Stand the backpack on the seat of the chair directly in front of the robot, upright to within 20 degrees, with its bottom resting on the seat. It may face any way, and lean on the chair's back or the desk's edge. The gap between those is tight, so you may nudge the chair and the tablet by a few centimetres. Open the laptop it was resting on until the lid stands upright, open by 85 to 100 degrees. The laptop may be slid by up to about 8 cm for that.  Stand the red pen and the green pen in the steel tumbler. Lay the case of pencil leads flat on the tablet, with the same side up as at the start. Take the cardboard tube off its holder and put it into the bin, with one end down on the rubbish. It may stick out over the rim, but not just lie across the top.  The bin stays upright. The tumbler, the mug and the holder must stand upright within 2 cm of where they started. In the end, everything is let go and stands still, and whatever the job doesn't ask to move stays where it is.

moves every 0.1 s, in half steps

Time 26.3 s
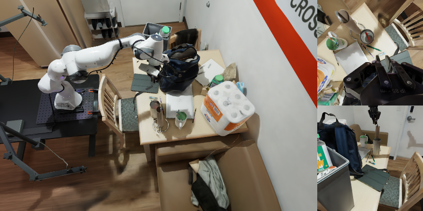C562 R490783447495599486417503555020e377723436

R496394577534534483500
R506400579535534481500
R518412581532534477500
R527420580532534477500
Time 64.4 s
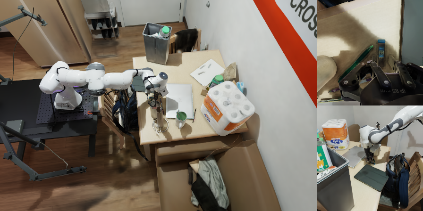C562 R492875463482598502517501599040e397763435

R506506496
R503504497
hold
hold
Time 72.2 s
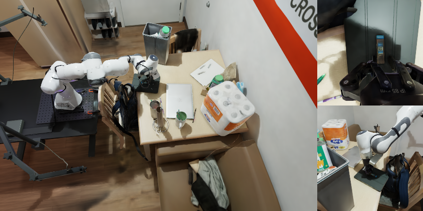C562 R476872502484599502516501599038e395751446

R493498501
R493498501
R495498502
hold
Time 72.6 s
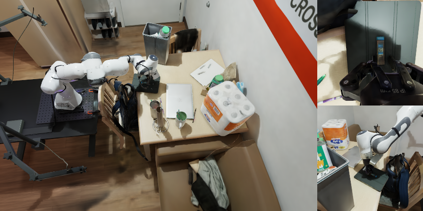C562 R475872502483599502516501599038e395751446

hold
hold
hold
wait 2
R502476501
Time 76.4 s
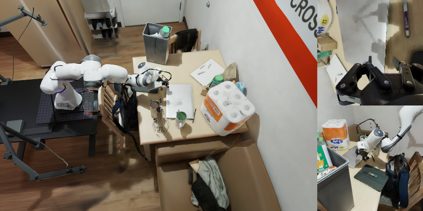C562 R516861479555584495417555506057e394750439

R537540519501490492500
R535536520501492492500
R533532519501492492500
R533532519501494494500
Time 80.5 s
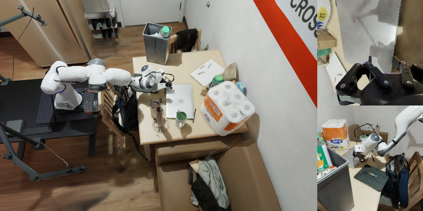C562 R524868481558582497418558504057e397761442

R528468502
R530456501
R532446501
R533434500
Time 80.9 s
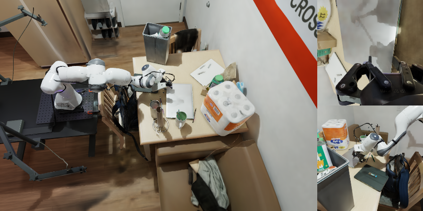C562 R524867482557582497418557504058e397760442

R533426500
R534422498
R525432494
R487466494
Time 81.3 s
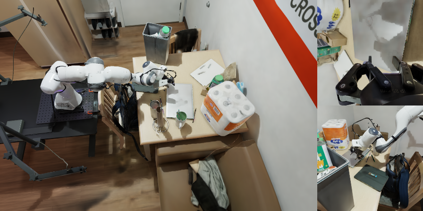C562 R529856482560580497420560505058e396757441

R460494495499502506500
R453510496501502507500
R461524493499502506500
R474528488
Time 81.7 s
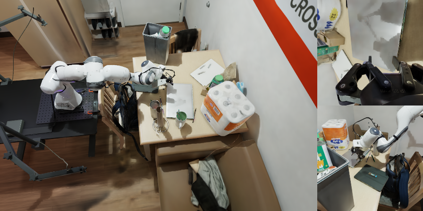C562 R525857483558581497419558505058e396754441

R485532489
R491530491
R495526496
R499526502
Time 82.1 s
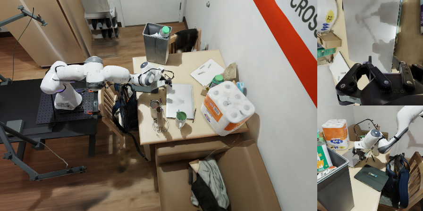C562 R523860481557582496418558505058e396754441

R503528503
R504530506
R506530507
R508524506
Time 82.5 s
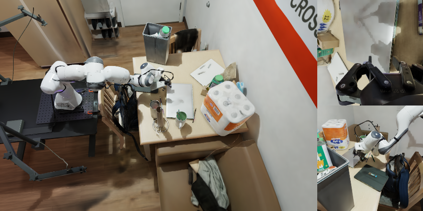C562 R522863481557582496418557505058e396755441

R511518505
R514512504
R514508504
R514508504
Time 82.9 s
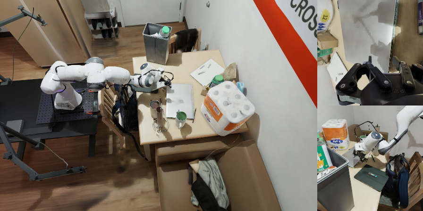C562 R522864481557582496418557505058e396757441

R512506503
R507504503
R504502502
hold
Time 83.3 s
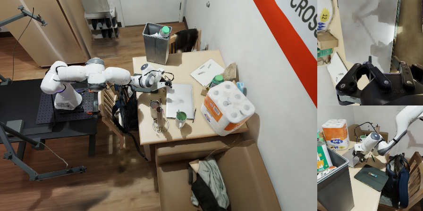C562 R523865482558582497419558506058e397758441

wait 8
R497502501
R497508501502498501500
R497516501502496501500
R497526501502494501500
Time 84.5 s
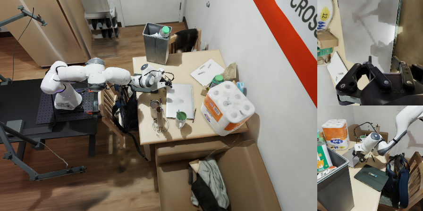C562 R523866482558582497419558504057e397759441

R503524499
R510520498
R518512495
R522508495
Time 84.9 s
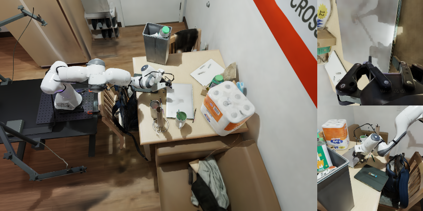C562 R524868482558582498418558502057e397761441

R523506497
R522506501
R519506502
R516508503
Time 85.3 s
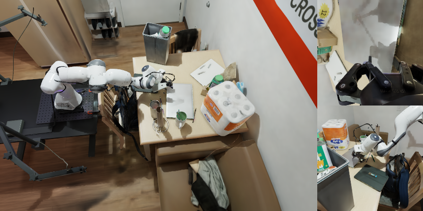C562 R525868482558581498419558501058e398762441

R515504500
R515500500
R515494500
R516490498
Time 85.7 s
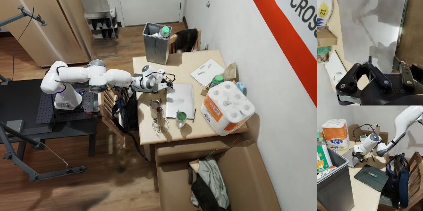C562 R526868482558581499419558501058e398763441

R516486498
R518482499
R518476499
R518470499
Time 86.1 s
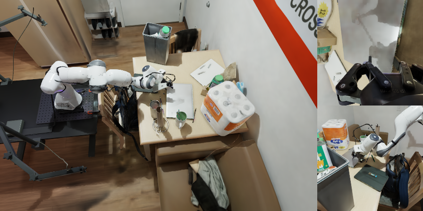C562 R526868482558582499418558501058e398763441

R521462498
R522452499
R522444499
R523438497
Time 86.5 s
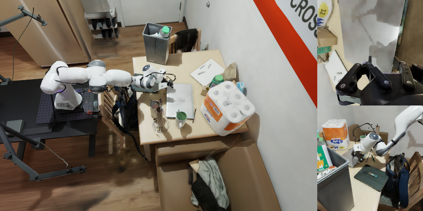C562 R526867482557582499418557502058e398763441

R523432497
R524428495
R520426494
R517426492
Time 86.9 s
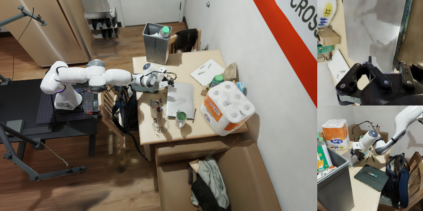C562 R528862483557582500418557502058e397761440

R491442491
R469458490
R465470491
R467490490
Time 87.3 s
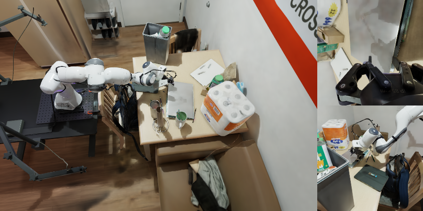C562 R527857484558581500419558502058e396758440

R471510487
R475526487
R480530486
R484526491
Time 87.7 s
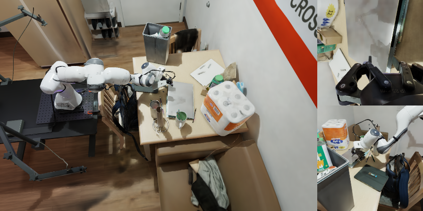C562 R525860482558582499418558501058e396757440

R490518493
R493518497
R494520499
R496524500
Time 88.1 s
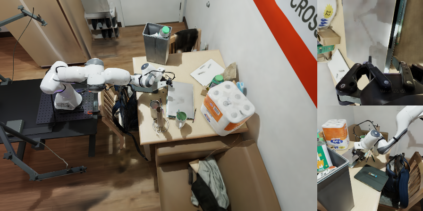C562 R524862482557582499418557501058e396758439

R496526500
R498520499
R501514498
R503508499
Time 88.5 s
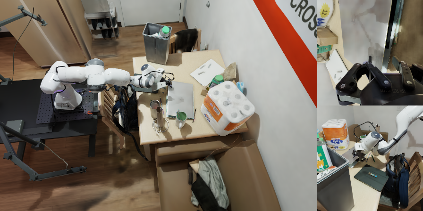C562 R523864482557582500418557501058e397759440

R504504500e502500514
R504504500
R504504500
hold
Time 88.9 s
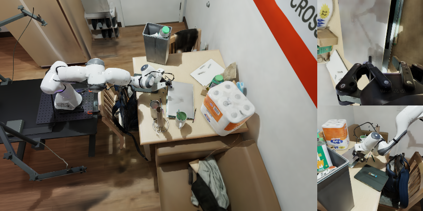C562 R524865482558582499418558502058e397759441

hold
hold
hold
hold
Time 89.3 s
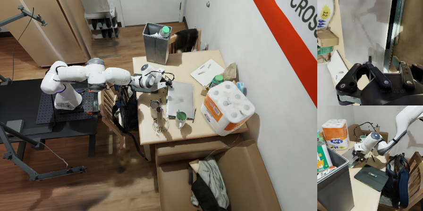C562 R524865482558581499419558503058e397759441

hold
hold
hold
hold
